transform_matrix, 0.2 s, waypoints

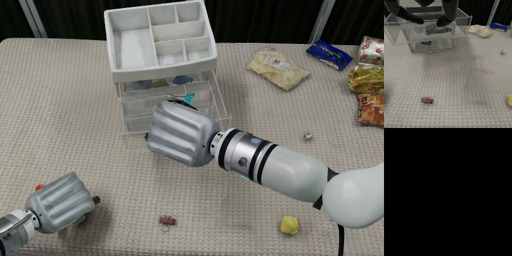R 346 33 188, 31 3 -95, 13 99 7, 27, tips -21 102 110, -40 126 137, -36 84 80, -50 86 65, -64 81 48. L 263 249 11, 10 10 -99, 69 -72 0, 50, tips -2 91 126, 16 132 148, 18 85 84, 34 85 74, 52 85 66. Camera 2 -1 712, 57 2 -82, 5 -100 1
right matrix: -0.940 0.130 0.315 0.346 0.145 0.989 0.027 0.033 -0.308 0.071 -0.949 0.188; gripper: 0.027; thumb: -0.021 0.102 0.110; index: -0.040 0.126 0.137; middle: -0.036 0.084 0.080; ring: -0.050 0.086 0.065; little: -0.064 0.081 0.048
left matrix: 0.718 0.689 0.099 0.263 0.683 -0.724 0.096 0.249 0.138 -0.002 -0.990 0.011; gripper: 0.050; thumb: -0.002 0.091 0.126; index: 0.016 0.132 0.148; middle: 0.018 0.085 0.084; ring: 0.034 0.085 0.074; little: 0.052 0.085 0.066

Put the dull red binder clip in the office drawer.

right matrix: -0.976 0.107 0.188 0.304 0.110 0.994 0.008 0.045 -0.186 0.028 -0.982 0.136; gripper: 0.033; index: -0.040 0.126 0.136
left matrix: 0.718 0.689 0.099 0.264 0.682 -0.725 0.097 0.249 0.139 -0.002 -0.990 0.011; gripper: 0.048
